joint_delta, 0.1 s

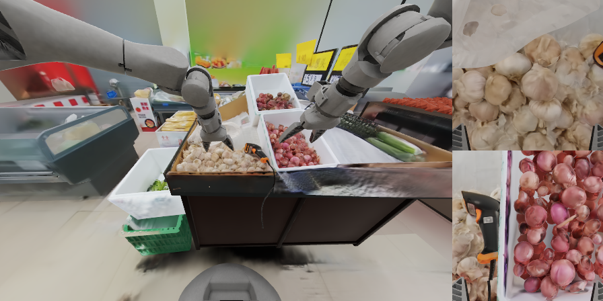R joints 123 -63 -156 -122 165 -42 -54, 505 -264 233, 51 2 -86, 3 -100 0, 119. L joints -82 38 126 -112 -169 19 51, 575 53 146, 47 -14 -87, -10 -99 10, 119. Base. Camera 46 24 474, 84 0 -54, 0 -100 0

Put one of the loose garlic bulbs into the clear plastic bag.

L553469478544500499489501 B500500500
